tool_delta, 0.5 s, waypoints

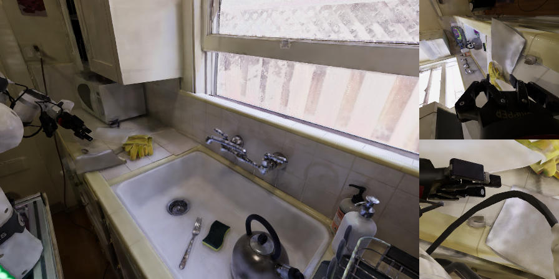R -583 461 892, 85 43 -30, -30 87 38, 53. Camera 559, 1 47 88, 100 -2 0

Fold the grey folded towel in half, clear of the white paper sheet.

R550436445473509514529
